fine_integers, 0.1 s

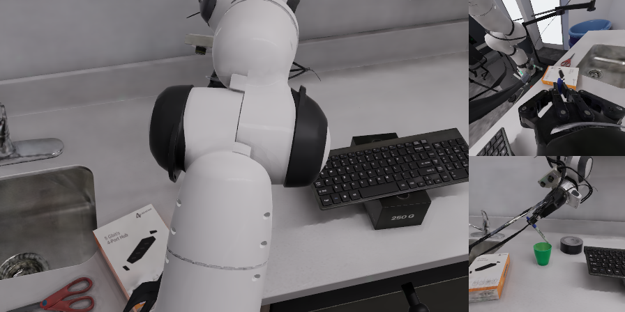R 481 -122 191, -65 57 -50, 74 62 -24, 13. Camera -194 11 874, 66 -19 -72, -27 -96 1
48115,-12234,19149,-10208,-18471,-2622,1256

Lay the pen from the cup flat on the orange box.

47967,-11844,19213,-10273,-18586,-2591,13
